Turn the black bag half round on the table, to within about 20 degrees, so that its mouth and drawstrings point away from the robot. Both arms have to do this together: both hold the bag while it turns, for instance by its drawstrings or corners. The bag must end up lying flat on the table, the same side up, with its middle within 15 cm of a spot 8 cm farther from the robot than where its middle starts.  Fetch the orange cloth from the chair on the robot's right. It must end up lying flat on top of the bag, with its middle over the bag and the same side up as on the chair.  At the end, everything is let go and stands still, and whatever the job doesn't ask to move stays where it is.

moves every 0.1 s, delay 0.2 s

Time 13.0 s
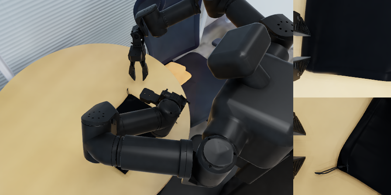C554 R494735452505597476401507511039e571634468 L515735389491599513548493587039e467641323

R534495501495517499500 L468497503504504505500
R534494496496516500500 L469497505504505504500
R534493496497517500500 L469497506503505504500
R534493490497517500500 L470496509503505505500
R533494487498517500500 L471496511504506504500
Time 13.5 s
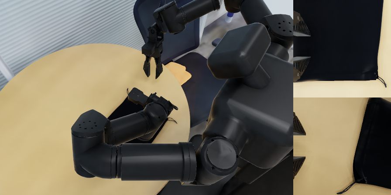C554 R512734455499595469409512540039e591633476 L501733390486596522557489581039e465633312

R531493483499517500500 L474497511503506504500
R529493481499517500500 L473497512502506504500
R525495479499516500500e531506499 L477498514502506504500
R523497479500515500500e526508498 L477499514502506504500
R521499476500515500500 L481501514502506503500
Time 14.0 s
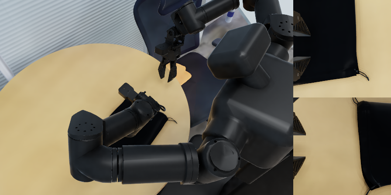C554 R528732448489595469426513566039e610632477 L489731397483594530567489573039e465628308

R519500476500515500500 L481501514502506503500
R517500475501514499500 L483502515501507503500
R516500475501514499500 L483502516501507503500
R513500473501515499500 L484501518501506503500
R512501473502516498500 L485502518501506503500
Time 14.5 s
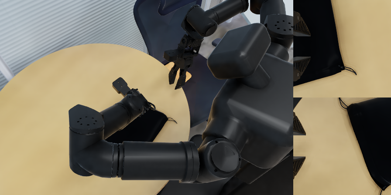C554 R537733437481595475448512585039e617635477 L481732405484592535576489564039e465626311

R508501470502515498500 L486501519501507503500
R506501469501515498500 L486501520500507504500
R506502469501515497500 L488501522500508504500
R506503468501515497500 L490501523501508503500
R503503467501515497500 L491500524501507503500
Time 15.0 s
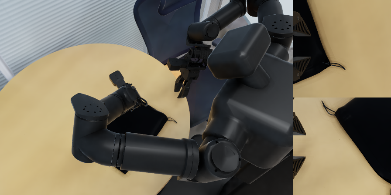C554 R541733424478596486477509597039e614639477 L476733414484591539585492553039e467624319

R502503467501516496500 L493501524501508503500
R498503468501516495500e470527494 L496501525501508503500
R497503467501515495500e468530491 L496501525501508503500
R493502468500515496500 L499501526501508503500
R493501472500513496500 L499501523500506503500
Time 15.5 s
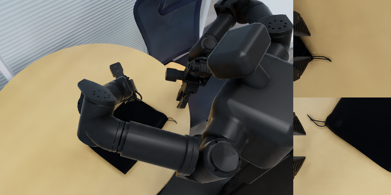C554 R540734410481598497508504600039e602648475 L474733426486589543592496539039e469624329

R493500480500509498500 L500501516500505502500e503508510
R493500485500508498500 L501500513501504501500e501510506
R493501488500508498500 L502501512501503500500
R493500489500506498500e478498494 L503500512500503501500
R495500491500505499500e479492496 L501500509500502501500
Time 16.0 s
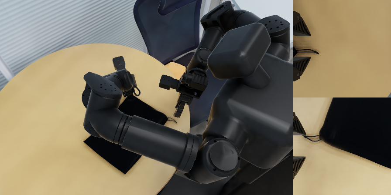C554 R537735400486599502529502596039e589657470 L474734436488589545596498529039e471626336

R494499494501504499500 L501500508500502501500e501507503
R497500495 L500500505e499509500
R496500496500503499500 L501500506501501500500
R496500495500504499500e484491497 L500500506501502501500
R496499494500504499500e481487497 L501500506
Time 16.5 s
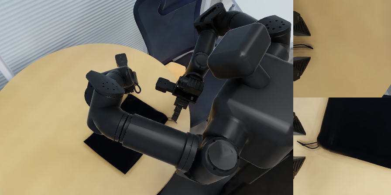C554 R535735397489599504536501593040e581657468 L476734440489588545597499525039e472629339

R497499498 L501500504
hold
hold
hold
hold
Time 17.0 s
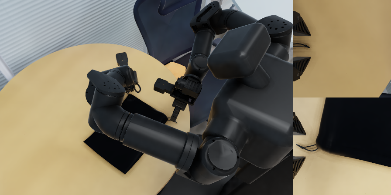C554 R534736395491599505540500592040e576655467 L476734441489588546597500523039e473629340

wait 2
R500503500 L500504500
R500507501 L500508500
R500514501500500500494 L500514499500500500494
R501517501500499500494e494495499 L500517499500500500494
R502515500500499500495e492492499 L500517499
R500507503 L500509499e499514497
R500506502 L499507499e498514496
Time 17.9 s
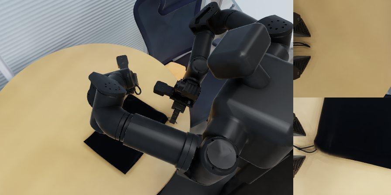C554 R534740395490599503540501592036e575655466 L476738442489588546597500523036e473632341

R499507501 L499507501
R501506500e494494499 L500506500
R501505499e492492499 L500505500
R500505501 L499505501
R501505500500500500491 L499506500499500500491
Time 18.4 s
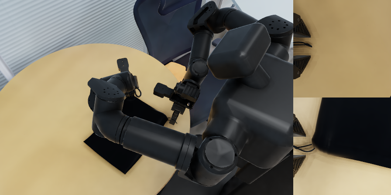C554 R534744396490599504540501592034e573653466 L477743441489588546597499523034e473637340

R500505500500500500491 L499505499499500500491e499511497
R500504500500500500482 L499504499500500500482e498512495
R500503500500500500486e494494499 L499503500501499500486
R501503499500500500476e493492499 L499502501500500501476
R500502501500499500482 L499501500500500500482
